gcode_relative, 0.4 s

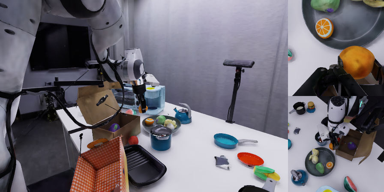R 597 284 156, 23 11 -97, -38 -90 -20, 48. Camera 105 -411 458, 57 78 -25, 81 -59 -3

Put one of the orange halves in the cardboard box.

G91 G1 X-55.8 Y14.0 Z7.3 A-0.9 B4.4 C-27.7 S8.8
